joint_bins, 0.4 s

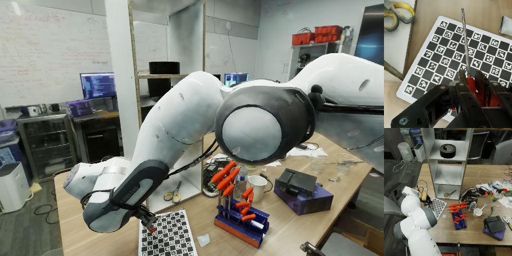R joints 34 60 -3 -73 -34 109 -41, 626 225 108, 6 -63 -77, -100 -3 -5, 14. Camera 82 436 628, 78 -56 -29, -58 -81 0

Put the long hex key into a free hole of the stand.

103 72 135 76 142 159 116 1
